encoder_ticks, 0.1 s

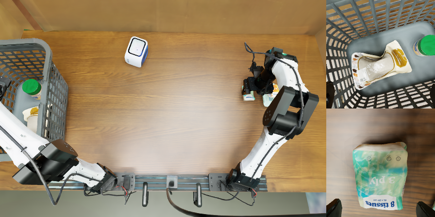R joints -17 128 100 -68 0 -20, 395 -372 50, -5 2 -100, 2 -100 -2, 69. L joints 47 101 124 -88 -16 -29, 222 558 339, 7 48 -88, 99 -17 -1, 97. Camera 11 48 914, 33 -1 -94, 1 -100 1
1851,3505,3190,1280,2043,1822,69,2583,3200,3458,1044,1871,1718,97

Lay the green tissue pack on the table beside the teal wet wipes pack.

1849,3296,3015,1379,2043,1827,70,2583,3200,3458,1044,1871,1718,97
